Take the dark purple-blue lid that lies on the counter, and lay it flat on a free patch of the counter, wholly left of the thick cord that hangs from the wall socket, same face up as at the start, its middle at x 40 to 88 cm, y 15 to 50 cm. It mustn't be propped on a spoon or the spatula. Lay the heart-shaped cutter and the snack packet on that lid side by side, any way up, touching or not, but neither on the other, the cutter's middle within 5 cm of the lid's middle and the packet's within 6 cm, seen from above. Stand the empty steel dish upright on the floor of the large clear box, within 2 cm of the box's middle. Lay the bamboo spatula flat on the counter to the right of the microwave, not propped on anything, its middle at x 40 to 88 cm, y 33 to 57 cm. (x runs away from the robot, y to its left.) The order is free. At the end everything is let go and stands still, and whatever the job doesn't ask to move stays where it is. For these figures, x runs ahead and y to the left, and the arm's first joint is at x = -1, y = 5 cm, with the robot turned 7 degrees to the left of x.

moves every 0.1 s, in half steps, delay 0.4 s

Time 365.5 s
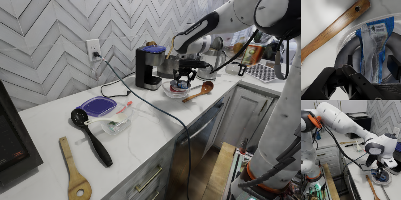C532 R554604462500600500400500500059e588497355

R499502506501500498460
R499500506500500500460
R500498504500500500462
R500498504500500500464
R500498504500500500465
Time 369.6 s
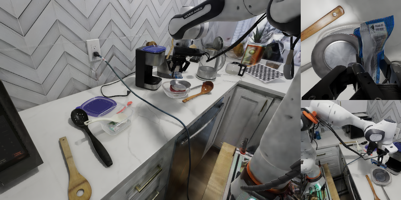C532 R540587456496600501401496489034e590494349

R511502488505498496490
R510502489
R508502493
R505500498
R502502505
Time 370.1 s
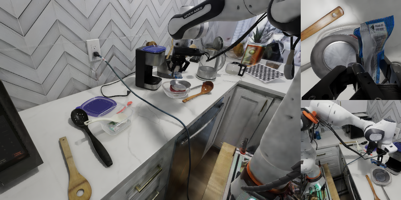C532 R540587456497600501401497488034e591494348

R499502506
R497502505
R497502505
R498500504
hold
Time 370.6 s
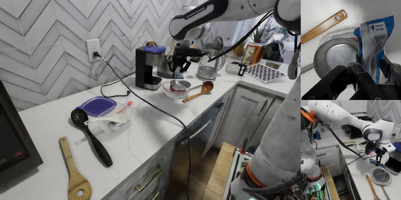C532 R541587454498600502401498487034e592493346

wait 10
R474494489500494500490
R449488473502488501490
R428482460504482502490
R418476450505478503490
R415472447505476503490
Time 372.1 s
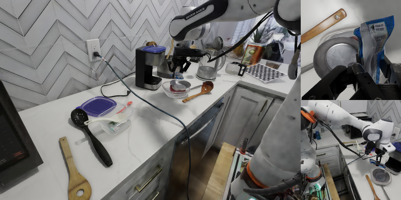C532 R541587454498600502401498487034e592493346

R420472447505478503490
R421474448505478503490
R423476449505478503490
R422478450505476503490
R421480452505476503490
